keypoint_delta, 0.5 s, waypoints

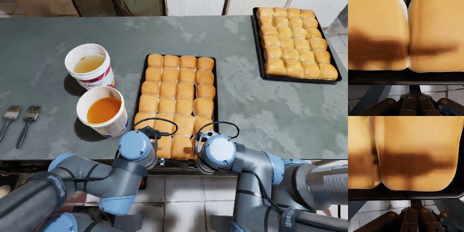R 103 725 156, 1 100 9, 100 0 -8, 0. L -103 728 170, 0 100 9, 100 1 -8, 0. Camera 753, -1 88 47, 100 2 0

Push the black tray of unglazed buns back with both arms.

R502499534503500502494501503 L502499534501499504501499504
